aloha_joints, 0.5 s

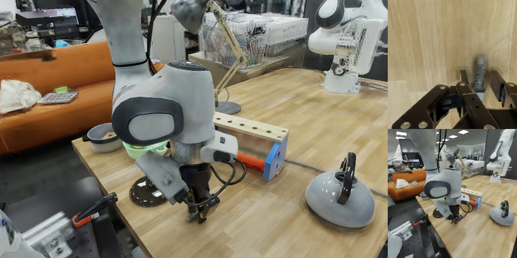R joints 5 21 0 -158 21 178 -20, 365 -5 13, 0 -1 -100, -6 100 -1, 34. Camera 175 -340 446, 44 76 -48, 85 -52 -5
[0.086, 0.361, -0.003, -2.752, 0.367, 3.109, -0.351, 0.39]

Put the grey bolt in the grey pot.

[0.068, 0.357, 0.014, -2.752, 0.375, 3.109, -0.354, 0.00]
